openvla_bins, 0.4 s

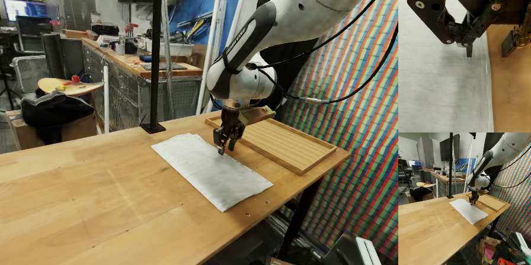R 95 61 797, -11 89 44, 75 -22 62, 44. Camera 419, 11 -89 -44

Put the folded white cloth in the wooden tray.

126 135 130 128 130 129 131
